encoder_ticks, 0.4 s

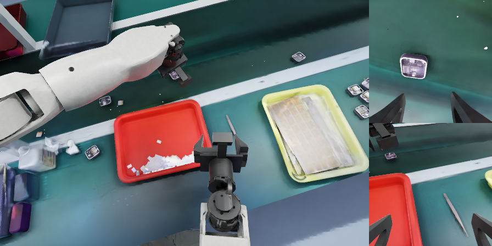R joints 31 -4 -2 125 -3 -26 1, 443 -240 129, 92 2 -38, 3 -100 2, 89. L joints 60 4 -78 -49 -49 1 73, 733 -59 71, 29 18 -94, -64 76 -6, 50. Camera 227 -199 677, 43 10 -90, 7 -99 -7
2405,1998,2025,3469,2009,1750,2054,89,2732,2092,1162,1495,1486,2054,2882,50

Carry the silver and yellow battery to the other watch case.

2405,1998,2025,3469,2009,1750,2054,89,2719,2166,1218,1388,1537,2128,2961,47
